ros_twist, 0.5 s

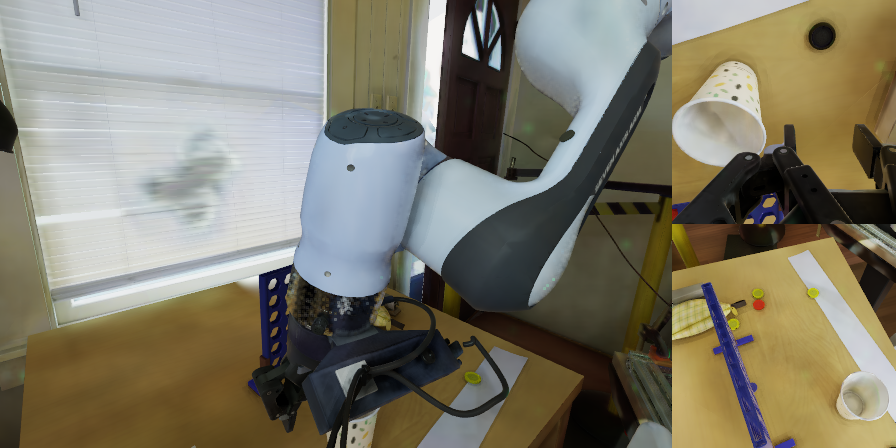R 544 342 161, 26 -14 -95, 52 85 1, 46. Camera 363 636 479, 43 -87 -25, -89 -45 1

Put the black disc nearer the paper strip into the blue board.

twist: {linear: {x: -0.004, y: 0.017, z: -0.106}, angular: {x: 0.20, y: 0.32, z: -0.08}}
gripper: {position: 0.046}
